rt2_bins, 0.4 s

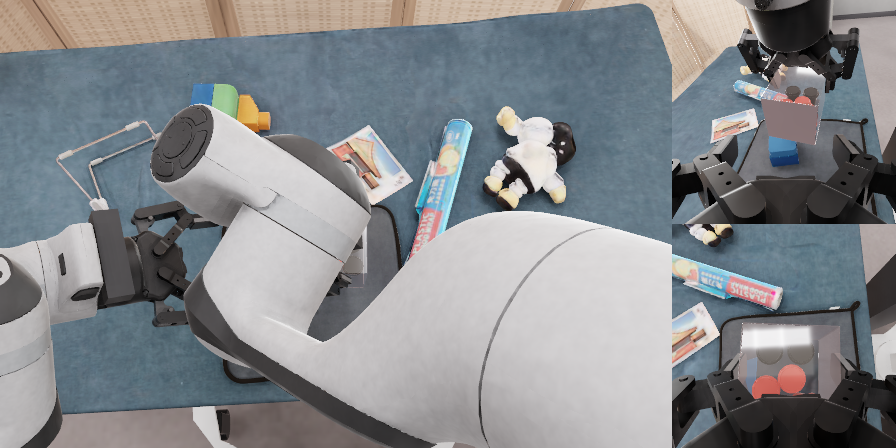R 377 -18 203, 3 -40 -92, -100 3 -5, 74. L 365 128 235, 27 -84 -48, -96 -23 -13, 85. Camera 140 1 872, 38 -2 -93, -5 -100 0

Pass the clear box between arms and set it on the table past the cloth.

0 128 128 128 128 127 127 153 128 128 128 128 128 128 0
